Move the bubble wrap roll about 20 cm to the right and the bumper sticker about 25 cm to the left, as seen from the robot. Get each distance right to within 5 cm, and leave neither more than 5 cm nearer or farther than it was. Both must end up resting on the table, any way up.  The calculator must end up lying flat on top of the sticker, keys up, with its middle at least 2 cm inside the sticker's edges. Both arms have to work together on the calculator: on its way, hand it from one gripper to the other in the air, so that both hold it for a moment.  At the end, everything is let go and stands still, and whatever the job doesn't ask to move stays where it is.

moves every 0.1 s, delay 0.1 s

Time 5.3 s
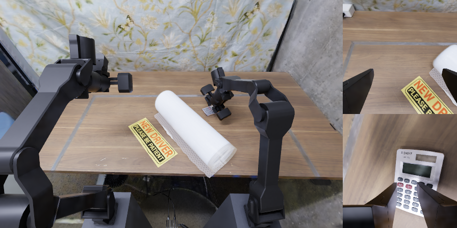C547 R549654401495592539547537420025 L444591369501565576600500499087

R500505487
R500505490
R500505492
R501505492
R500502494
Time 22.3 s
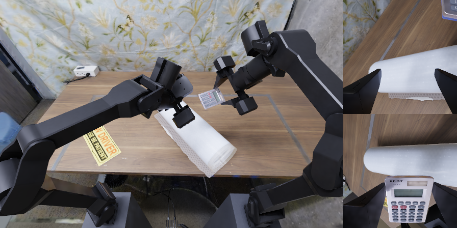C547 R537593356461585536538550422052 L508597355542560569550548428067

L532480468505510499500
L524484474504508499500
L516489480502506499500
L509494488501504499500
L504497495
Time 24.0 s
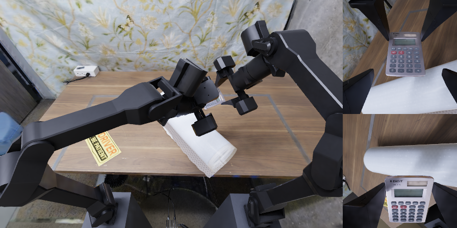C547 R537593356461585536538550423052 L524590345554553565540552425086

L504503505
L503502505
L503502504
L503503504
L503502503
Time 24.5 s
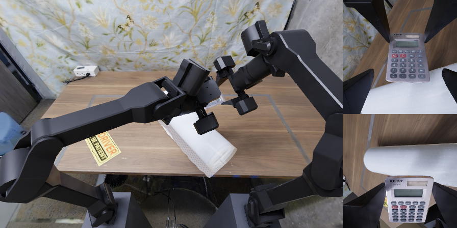C547 R537593356461585536538550423052 L526591347553553566540553425086

L503502503
L503502503
L503503504
L503502503
L503502503
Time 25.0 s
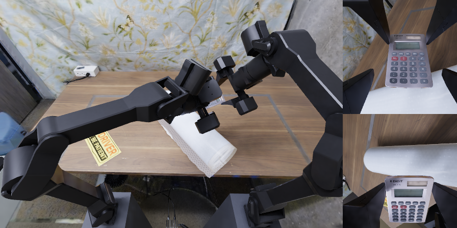C547 R537593356461585536538550423052 L527592349553553566540553425086

L503503503
L503503503
L503503502
hold
hold
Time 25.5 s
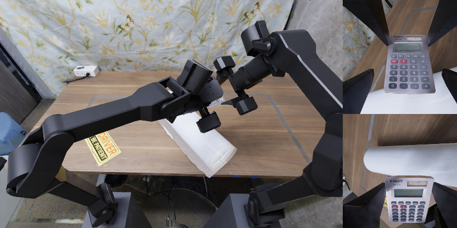C547 R537593356461585536538550423052 L528593350553553566540553425086

hold
hold
L500500500500501500460
L500500500501501500460
L499501501500500500460
L500501500500500500460
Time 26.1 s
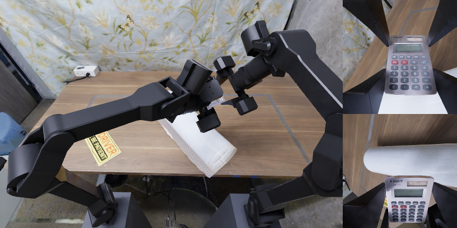C547 R537593356462585536539550423052 L528593350554553566540553425052

L500500500500500500460
L500500500500500500460
L500500500500500500460
hold
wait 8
R501500500501500500535
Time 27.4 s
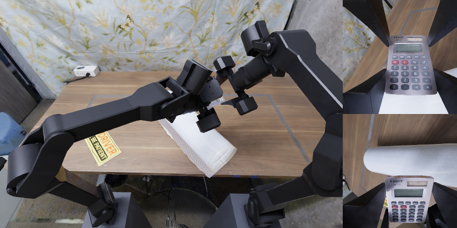C547 R537593356462585536539550423052 L528593350554553566540553425052

R500500500501500500535
R500500500500500500532
R500500499500500500511
hold
hold
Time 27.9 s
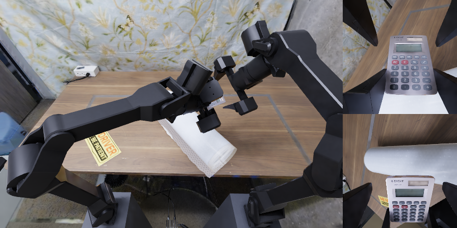C547 R537593356461585536538551423086 L528594350554553566539553425052

hold
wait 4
R504496499
R508491498
R510488498
R509488497
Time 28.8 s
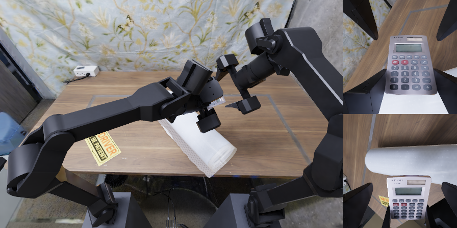C547 R539591355462585537538551422086 L528594350554553566539553425052

R510489498
R509489497
R509489497
R509490498
R505495499
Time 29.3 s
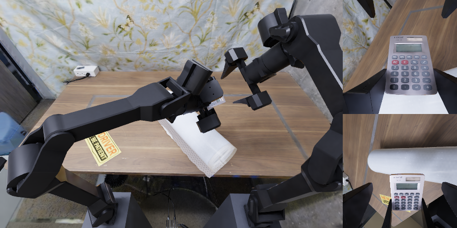C547 R545585353461585537538551423086 L528594350554553566539553425052

R502498500
hold
hold
hold
hold
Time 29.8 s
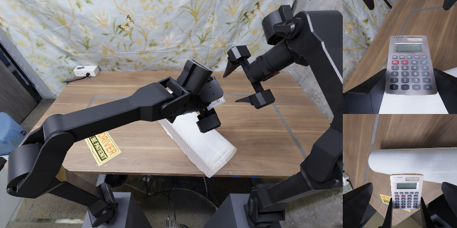C547 R545584354461585537538551422086 L528594350554553566539553425052

L497501502
L491504508499497500490
L482509517498493499490
L472513524497491498490
L462518530496488497490
L452521532495486496490
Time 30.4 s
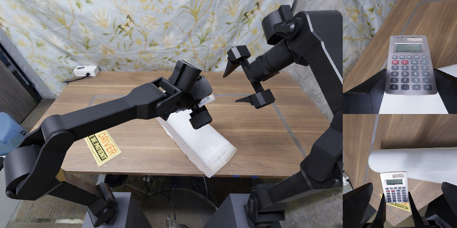C547 R545584354461585537538551422086 L520598358548554569547550428052

L443524534495484496490
L436526532495482495490
L428529528494480494490
L423530522494479493490
L419531516495478492490
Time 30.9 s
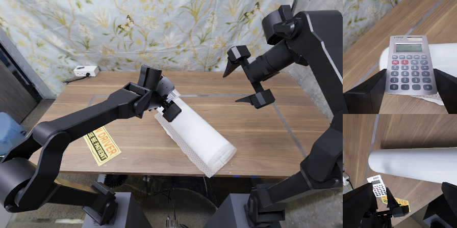C547 R545584354461585537538551422086 L488611373530558576572539442052

L418531508495478492490
L418532500495477491490
L421532492496477491490
L425531485498477491490
L430529478498478491490
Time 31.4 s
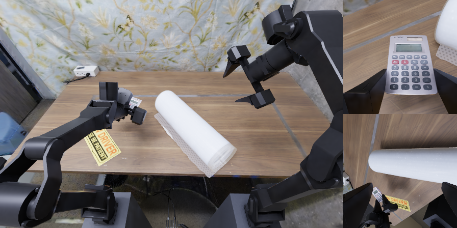C547 R545584354461585537538551423086 L448627373507561579594523474052

L438527474499479491490
L446525472499481491490
L454523471500482492490
L462520472500484493490
L471517475501487494490
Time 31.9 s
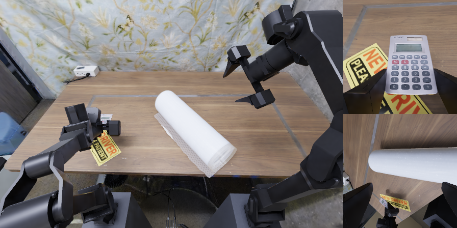C547 R545584354461585537538551422086 L420639360489563577599508508052

L478513479501489495490
L485510484501492497490
L492506491500495498490
L497502497
hold
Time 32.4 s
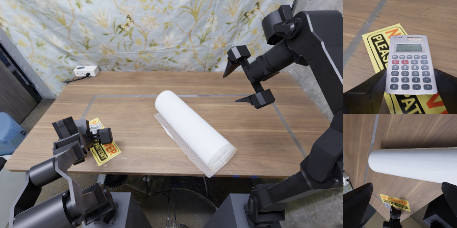C547 R545584354461585537538551422086 L412645352481563575597502523052

hold
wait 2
R499501501500498499500
R497505503501495497500
R494508506502490494500
R491512510503485491500
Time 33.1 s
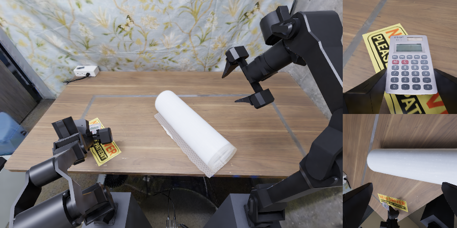C547 R544585354462585535543550425086 L411645352481563575597501523052

R488515512503480489500
R485519513504476487500
R482521514505472486500
R480524515505469485500
R478527515504468484500
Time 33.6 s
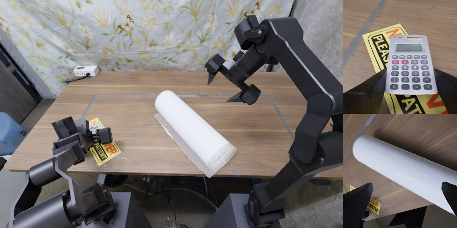C547 R537595360468591527577542452086 L411644352481563575597501523052

R476528513504466484500
R475528511504465484500
R475528510504466485500
R475528508504466486500
R476528506503468487500
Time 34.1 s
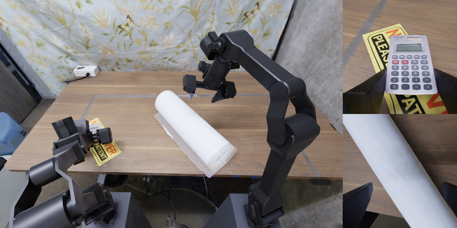C547 R524611365481597516597517515086 L411644352481563575597501523052

R477524504503471489500
R481521503502475490500
R484517502502479492500
R488514501501484494500
R493508501500491497500
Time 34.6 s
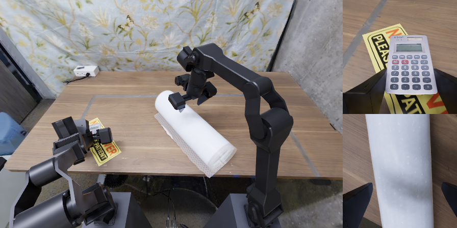C547 R515621366489599513586502552086 L411644352481563575597501523052

R498503501500497498500
hold
hold
hold
hold
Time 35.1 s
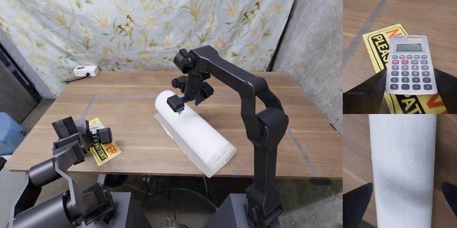C547 R514622367491599513583500556086 L411644352481563575597501523052

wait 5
R500502500 L500501500
R499504500500499500500 L500504499
R500509500 L500507499
R500510500 L500507500
R500510500 L500508500
R500509500 L500508500
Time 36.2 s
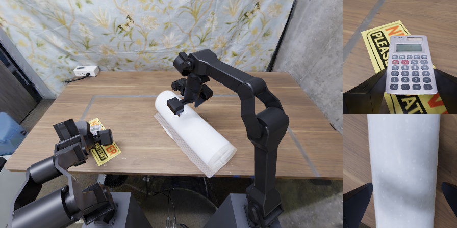C547 R514626367491599513583500556086 L411647351481563575597501523052

R500508500 L500507499
R500507500500499500500 L500506499
R500506500 L500506500
R500506500 L500506500
R500505500 L500504499
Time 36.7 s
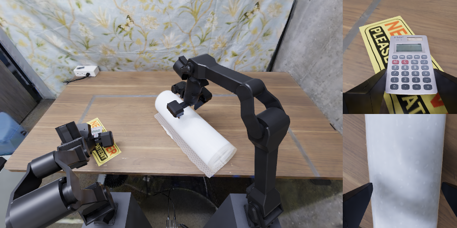C547 R514629366491599513582500557086 L411650351481563575597501523052

R500505500 L500504499
R500505500 L499504500
R500505500 L500505500
R500505500 L500504500
R500505500 L501505499
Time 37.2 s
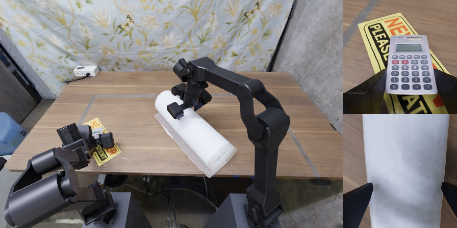C547 R514631367491599513582500557086 L411652351481563575597501523052

R501505500500499500500 L500504500
R500505500 L500503500
R500506500 L500502500
R500506500 L500504499
R500507499 L500503500
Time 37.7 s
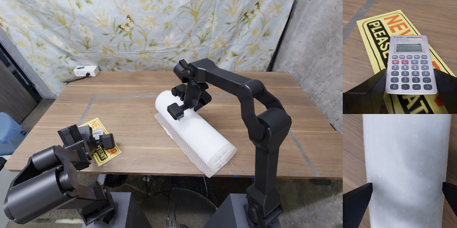C547 R514632367491599514582500558086 L411654351481563575597501523052

R500505499
R501504499
R500504499
R500504499
R500503499
R500504499
R500503499
R500504499
R500503499
R500504499
R500504499
R500504499
R500504499
R499503499
R500504499
R503504499 L500500500500500500535
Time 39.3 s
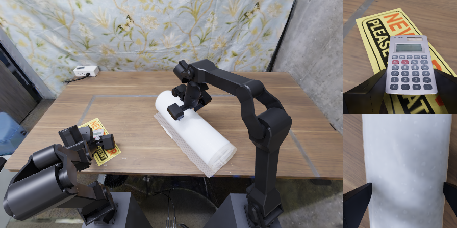C547 R514633367491599514582500558086 L411654351481563575597501523052

R505503499 L500501500500500500535
R509504499 L500501500500500500532
R512504499 L500500500500500500511
R513504499 L500498500
R514504499 L500495500
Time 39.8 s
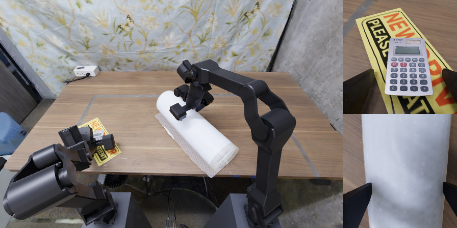C547 R517633367489598514581501558086 L411655351481563575597501523086

R515504499 L500490500499500500500
R516505498 L500487500
R517504498 L499485500498500500500
R517504499 L499485501
R517504499 L499484501
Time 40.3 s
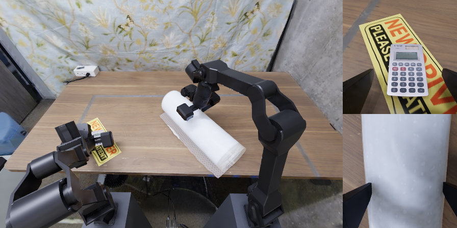C547 R524633367489598514581501558086 L411649351482565574597501523086

R517504499 L500484501499500500500
R517504499 L500485500
R517504498 L500485500499500500500
R511504499 L500490500
R512504499 L499489500499500500500
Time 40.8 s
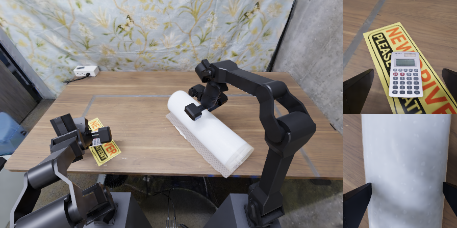C547 R531633367489598514581501558086 L412642351482566573597501523086

R514504499 L499487500
R517504498 L499484500499500500500
R516505498 L500485500498500499500
R517504498 L500484501
R517504498 L500485500
